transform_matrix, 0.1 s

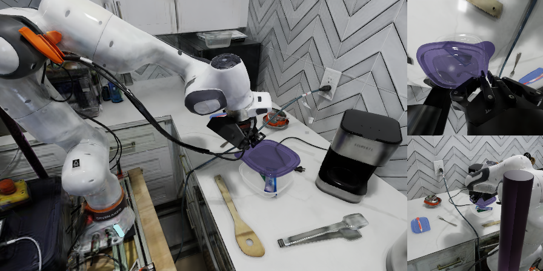R 516 -124 130, 40 7 -91, -17 99 0, 15. Camera 116 -563 578, 35 73 -58, 89 -45 -3
matrix: -0.901 -0.168 0.399 0.516 -0.154 0.986 0.065 -0.124 -0.405 -0.003 -0.914 0.130; gripper: 0.015

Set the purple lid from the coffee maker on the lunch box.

matrix: -0.899 -0.194 0.392 0.515 -0.167 0.981 0.101 -0.125 -0.404 0.025 -0.914 0.112; gripper: 0.000
